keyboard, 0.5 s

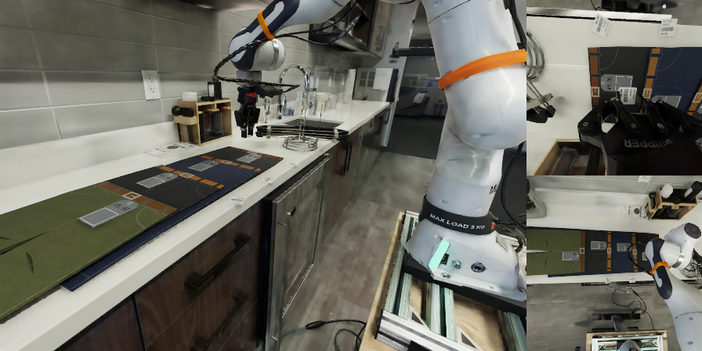R -52 215 949, -1 100 0, -49 -1 -87, 39. Camera 523, 1 37 93, 100 -3 0

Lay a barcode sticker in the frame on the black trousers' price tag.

> a3 s1 x10
